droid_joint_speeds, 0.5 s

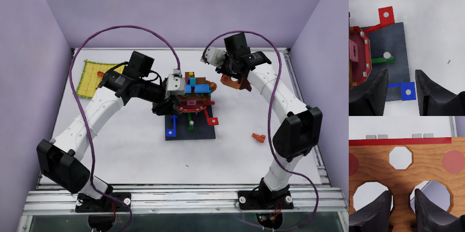R joints 20 104 100 -46 15 -55, 462 -210 213, 65 -3 -76, 71 -34 62, 24. L joints -30 86 87 -53 51 47, 249 28 271, -5 -87 -49, -100 8 -4, 30. Camera -164 54 954, 49 -2 -87, -2 -100 1

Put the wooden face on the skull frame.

[0.39, -0.35, -0.29, -0.25, 0.20, -0.30, 1.00, 0.00, -0.01, -0.02, 0.02, -0.01, -0.02, 0.65]
